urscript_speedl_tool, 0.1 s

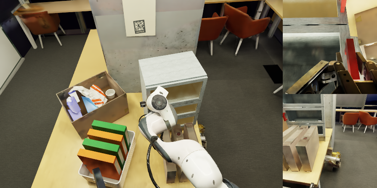R -9 897 732, -11 77 62, -98 0 -18, 29. Camera 1389, -5 74 67, 100 7 0

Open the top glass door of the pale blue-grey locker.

speedl(in_tool([0.017, 0.012, -0.012, -0.05, 0.06, -0.03]), a=5)
rq_move(255)
